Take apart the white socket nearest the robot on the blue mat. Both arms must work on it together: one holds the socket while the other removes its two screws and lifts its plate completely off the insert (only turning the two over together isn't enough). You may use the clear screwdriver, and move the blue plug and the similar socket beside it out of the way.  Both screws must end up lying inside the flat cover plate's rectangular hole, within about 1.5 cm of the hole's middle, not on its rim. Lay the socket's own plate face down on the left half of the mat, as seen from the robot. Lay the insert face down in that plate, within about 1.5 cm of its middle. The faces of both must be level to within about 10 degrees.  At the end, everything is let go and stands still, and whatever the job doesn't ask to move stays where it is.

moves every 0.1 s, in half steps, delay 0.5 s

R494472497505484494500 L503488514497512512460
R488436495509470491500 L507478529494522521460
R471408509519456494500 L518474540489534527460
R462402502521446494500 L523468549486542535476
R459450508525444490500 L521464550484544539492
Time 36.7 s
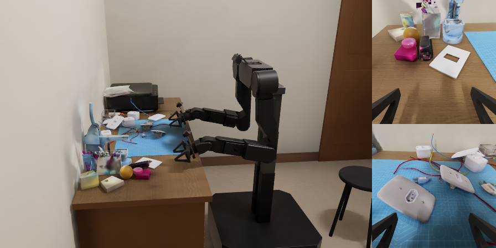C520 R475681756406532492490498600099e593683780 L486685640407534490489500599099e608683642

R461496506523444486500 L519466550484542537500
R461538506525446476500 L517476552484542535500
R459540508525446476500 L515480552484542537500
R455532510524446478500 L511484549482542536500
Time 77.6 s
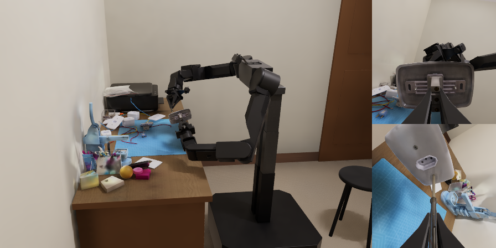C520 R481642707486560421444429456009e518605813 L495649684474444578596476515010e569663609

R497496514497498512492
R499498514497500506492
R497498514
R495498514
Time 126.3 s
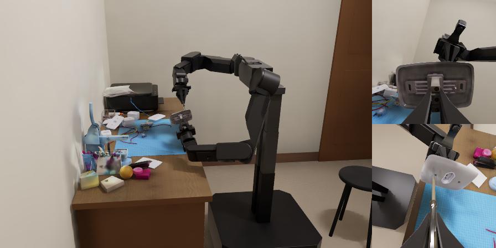C520 R498637713512575435405490471008e517584813 L496651686474444579596476514010e570666612

R498504502
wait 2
R498504496 L504500498
R501506490 L508500499
R505506490 L508500497
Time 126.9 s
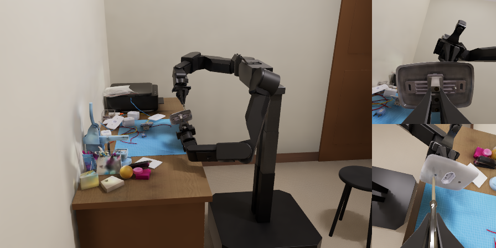C520 R498638713512575435405490471008e517585813 L496651686474444579596476514010e570666612

R505502494 L506500497
L504500496
L502502496
L504502496
L502502496
L502502496
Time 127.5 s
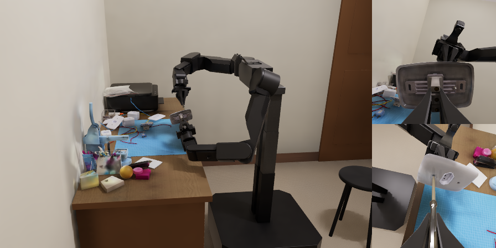C520 R498639711511575435405490472008e517585812 L496650686475444579596476514010e570666612

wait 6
L498498502
L494498501
L494496501
L494498499
L496498500
L494498499
L494498499
L496500500
hold
L494500499
L494498497
L494496497
L494496499
L496496502
L496498500
hold
hold
hold
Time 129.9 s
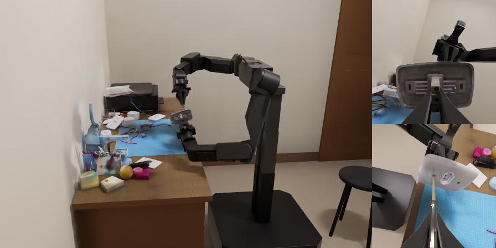C520 R498639711511575435405490472008e516585812 L496651686474444579596476514010e570666612

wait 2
R500500498
R500502498
R502502496
R500502496
R502504496
R502506498
R502506498
R502506496
R504506496
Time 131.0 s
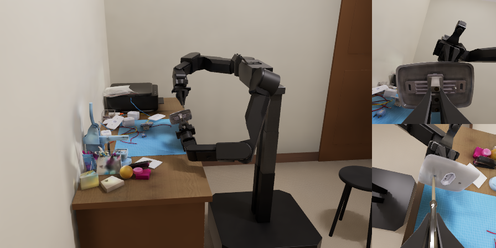C520 R498639711511575434404490472009e516585812 L495650686474444579596476514010e569665612

R504508496
R504508498
R504508498
R504506500
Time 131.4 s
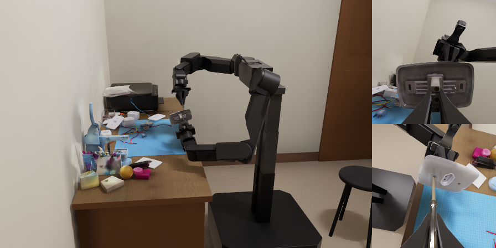C520 R497639710511575434404490472009e516585811 L495650686474444579596476514010e569665612

R504506500
R504506500
R504506500
R504506500
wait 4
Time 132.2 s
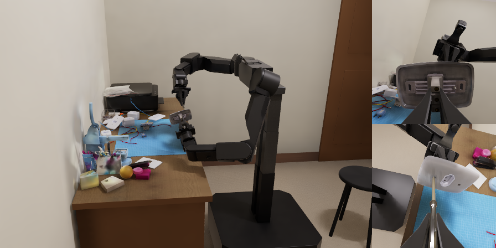C520 R497639710511575434404490472009e516586811 L495650686474444579596476514010e569665612

hold
L504498500
L506498499
L508498501
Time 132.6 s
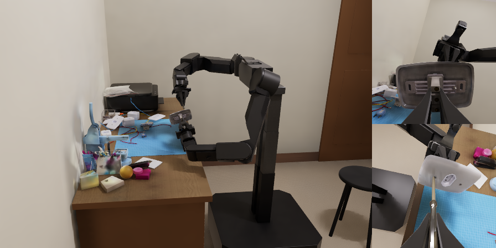C520 R498640710511575435404490472009e516586811 L495650686474444579596476514010e569665612

L508498501
L506496501
L506496501
L508498501
L508498501
L506496501
L504494500
L504496502
L502496502
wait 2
L502502496
L503504490
L503506494
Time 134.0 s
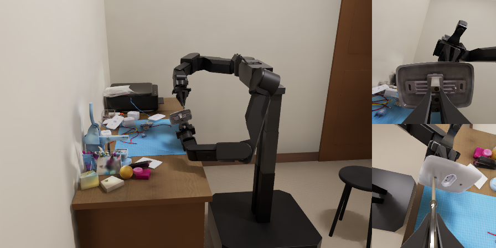C520 R498640710511575434405490472009e516586811 L495650685474444579596476514010e569665611

L498506496
R496500502 L498506496
R496500502 L498506496
L496506496
L496506496
L496506496
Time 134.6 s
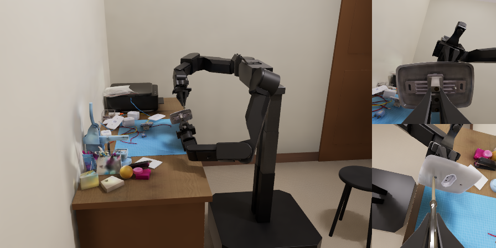C520 R498640709512574434405490472009e516586811 L496650685475443578596476514010e570665611

L496506496
L496506498
L496504498
L498504498
L498504498
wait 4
L502498504
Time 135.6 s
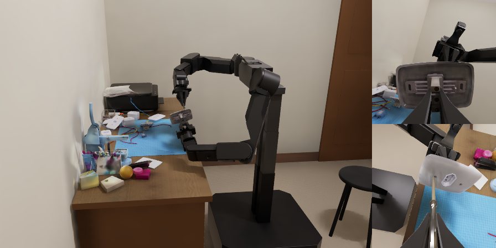C520 R498640709512574434405490472009e516586811 L496650685475443579596476513010e570665611

L505496507
L505494507
L508496505
L506494503
L504496502
L504496502
L504496502
L504496502
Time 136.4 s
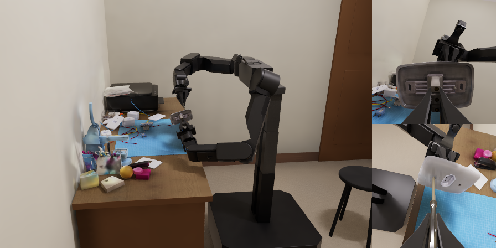C520 R498640709512574434405490472009e516586811 L496650685475444579596476514010e570665611

L504496502
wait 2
L502496500
L500494500
L500494500
L500494500
L500496500
hold
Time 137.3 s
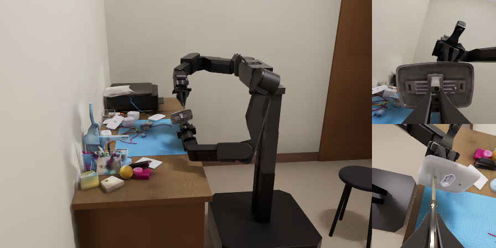C520 R498640709512574434405490472009e516586811 L496650685475444579596476514010e570665611

hold
hold
L500500502
L499500506
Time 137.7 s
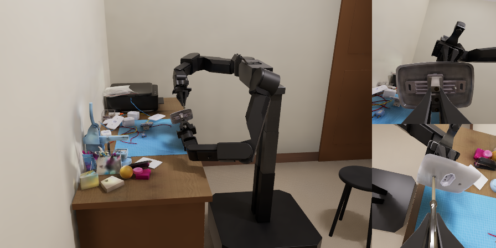C520 R498640709512574434405490472009e516586811 L497649685475444579596476514010e570665611

L501500506
L502500504
L500500504
L500498504
L500500504
hold
R500500498
hold
R500502496
R500502496
R502500496
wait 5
R500502496
R503502494
R503502494
R503502494
R503502494
R503502494
R503502494
R502502496
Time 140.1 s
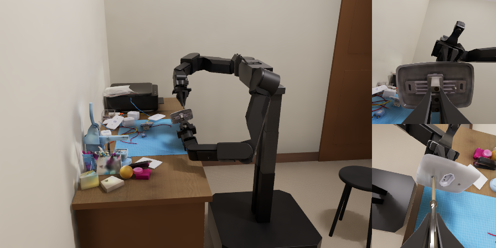C520 R498640709511574434404490472009e516586811 L497650685475444579596476514010e570665611

R504502496
R504502496
R502502496
R502502496
R502502496498498502492
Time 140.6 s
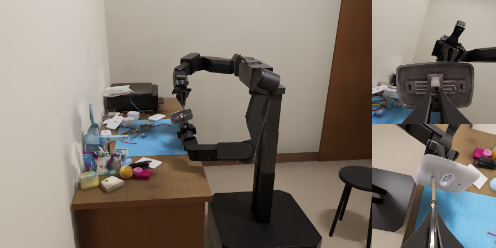C520 R498640709511575435404490472009e515586811 L497650685475444579596476514010e570665611

R502502496497496506492
R504502498497496506492
R506504499497496506492
R506504501497496508492 L502496500
R506504501497496508492 L504496502
R508502503497496506492 L504496502
R508502503497498506492 L504494502
R508502505497498506492 L504494504
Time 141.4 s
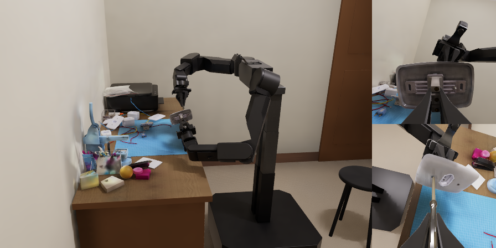C520 R497640709509575434405486471009e515586811 L496650685473444579596475515010e571665611

R508502505495496506492 L504494504
R508502505495496506492 L504494504
R508502505495498506492 L503494506
R508502505495498506492 L503494506
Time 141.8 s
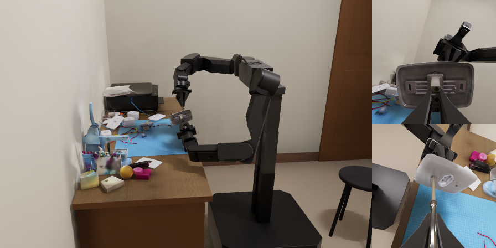C520 R497641709506575434408479468009e516587811 L496651685473445579596475515010e571665611

R509502507497498506492 L503494506
R507502507 L504494504
R507502507 L504494504
R507502507 L503494506
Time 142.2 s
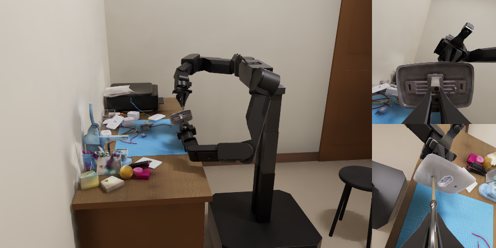C520 R497641708503574433410473466009e516588812 L496651685473445579596475516010e571665611

R507502507 L503494506
R507502507 L503494506
R507502507 L504494504
R507502507 L504494504
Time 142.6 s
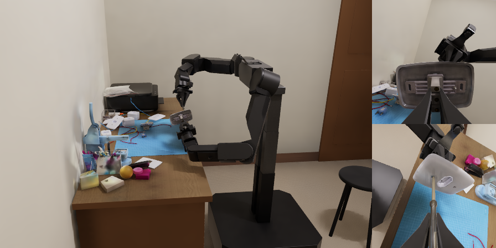C520 R497641708501574433411470465009e516588812 L496651685473445579596475515010e571665611

R507502507 L503494506
R507502507498498502492 L503494506
R507502507495496506492 L503494506
R507502509495496508492 L504494504
R507502509495496508492 L503494506
R509500509497498508492 L503494506
R509500509497498508492 L504494504
R509500507495496508492 L504494504
R509502507495496506492 L503494506
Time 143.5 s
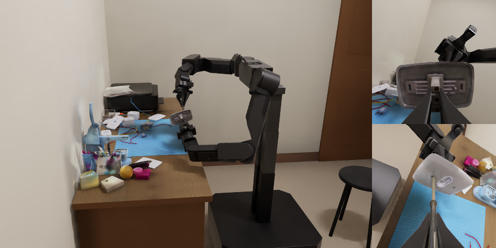C520 R497641708500573432413466464008e517588813 L496651685473445579596475515010e571665611

R509502507495496508492 L503494506
R507502509497496508492 L503494506
R509502507495496508492 L503494506
R509502509497496508492 L503494506
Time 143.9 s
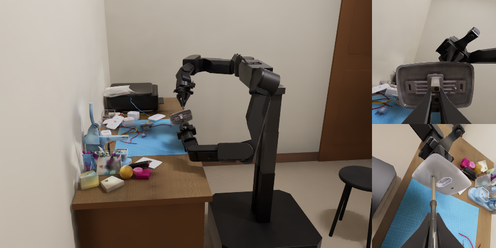C520 R497641708496572431417459462008e517589814 L496651685473444579596475515010e571665611

R511502507495498506492 L503494506
R509502507495496508492 L504494504
R509502507495496508492 L503494506
R507500509497498508492 L503494506
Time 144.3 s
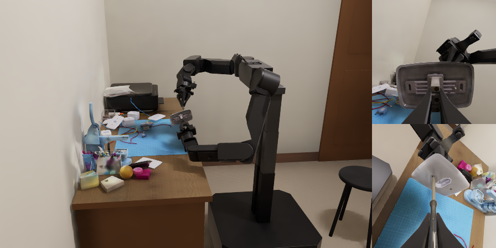C520 R497641708493570429421453460008e518591815 L496651685473444579596475515010e571665611

R509502507497498508492 L503494506
R509502507497496508492 L503494506
R509502509497496508492 L503494506
R507502509497496508492 L503494506
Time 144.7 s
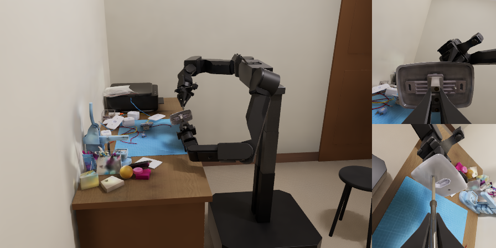C520 R497641708491568427426447460008e519592816 L496651685473444579596475515010e571665611

R509502507495496506492 L503494506
R509502507495496506492 L503494506
R509502509 L503494506
R509502509 L503494506
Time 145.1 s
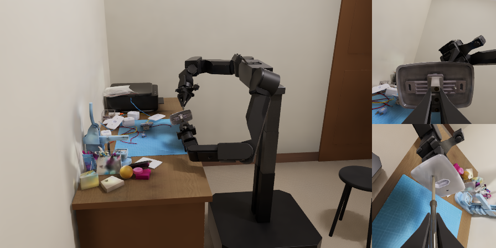C520 R497641708487566426431441458008e520593817 L496651685473444579596475515010e571665611

R509502507 L503494506
R509502507 L503494506
R509502507 L503494506
R509502509 L503494506
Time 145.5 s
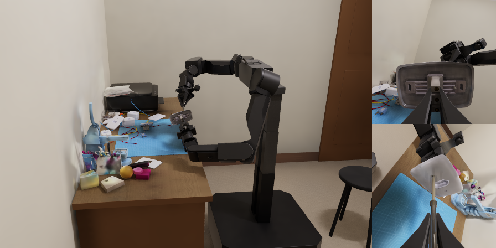C520 R497641708486564425435436458008e520593818 L496651685473444579596475515010e571665611

R509502509 L503494506
R509502507 L503494506
R509502507501504492492 L503494506
R509502507504506484492 L503494506
R505500509504506480492 L503494506
R499494506506508481492 L502496504
R498496504508508483492 L500496504
R496496502506506482492
R498498502506508481492
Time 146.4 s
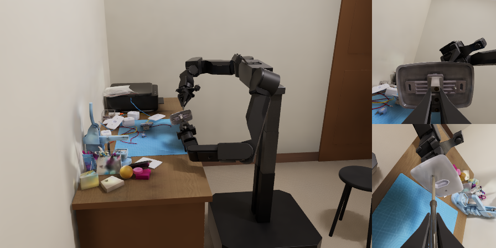C520 R498641709486565425433438459009e520593818 L496651685473444579596475515010e571665611

R498498502508508483492
R498496500506506481492
R500498502506506481492
R498498502506506482492
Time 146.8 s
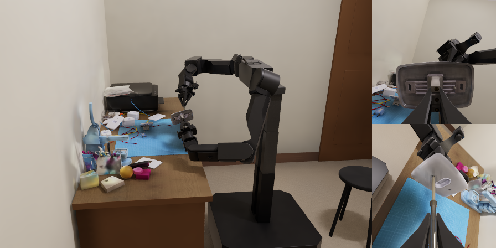C520 R499641709492569428422451462009e519592817 L497650685475444579596476514010e571665611

R498496500506506484492
R498498500503504492492
hold
hold
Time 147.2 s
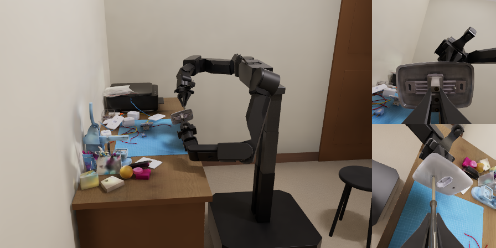C520 R499641709499572431413466466009e518590815 L497650685475444579596476514010e571666611

hold
L498500500
L494500499
L494498499
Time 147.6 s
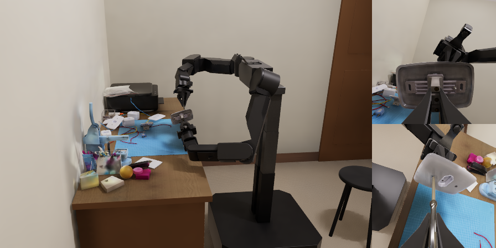C520 R499641709503574432409475468009e517589813 L497650685475444579596476514010e571666611

hold
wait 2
R502500500503500494492
R502498502503502488492
R500498500503504488492
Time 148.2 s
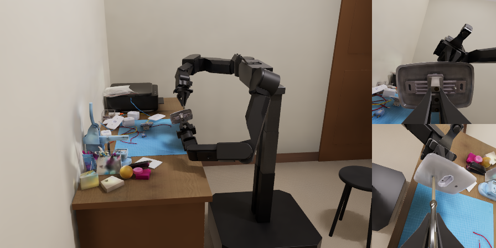C520 R498640709502574432409474469009e517588813 L496650685475444579596476513010e570665611

R498500498503504488492 L498500496
R498498498503504486492
R498500500503504486492
R498500500503502494492
R498498498
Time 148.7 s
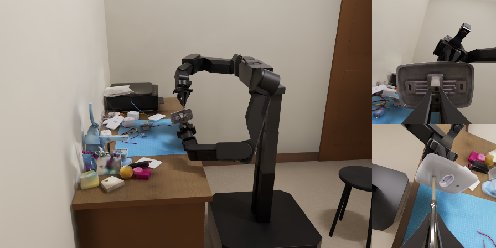C520 R498640710505574433407480470008e517588813 L496650686475444579596476513010e570665611

R498498498
hold
hold
hold
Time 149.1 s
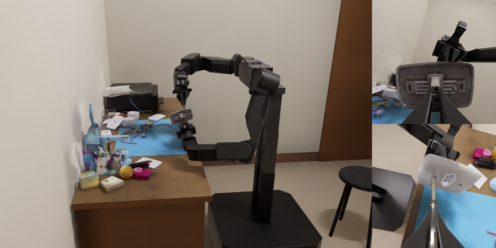C520 R499640710510575435405489472008e516587812 L496650686475444579596476513010e570665611

hold
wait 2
R498498500498500504492
R498498500497498508492
R500498500497496510492
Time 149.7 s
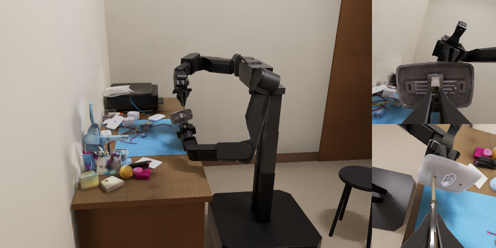C520 R499640710510575435405489472008e516586811 L496650686475444579596476513010e570665611

R502500502497496510492
R504500502497496510492
R504500504497498508492
R504500504497498508492
R503500506495496508492
R505502507495498508492
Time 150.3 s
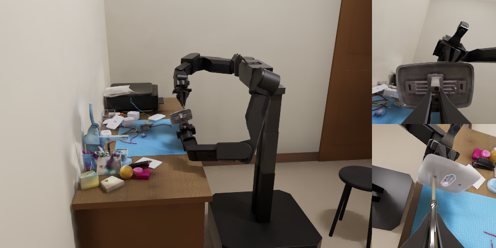C520 R498640710509575435406485470009e516586811 L496650686474444579596475514010e570665611

R503502506495500508492
R507504507495498508492
R507504509495498508492
R507504509495498506492 L502500504
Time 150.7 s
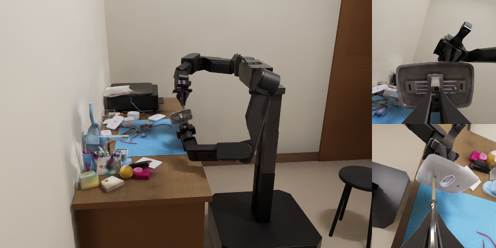C520 R498640709506575435408478467009e516586812 L496650685474444579596475514010e570665611

R507504509495498506492 L502500504
R507504509
R507504509
R505504509
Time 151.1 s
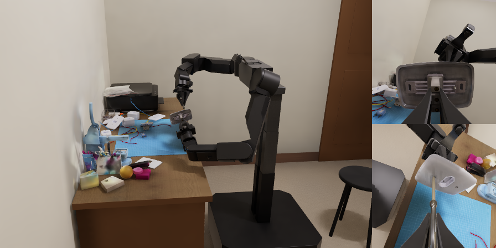C520 R498640709502575433411472465009e516587812 L496650685474444579596475514010e570665611

R505504509
R505504509
R505504507
R502502504
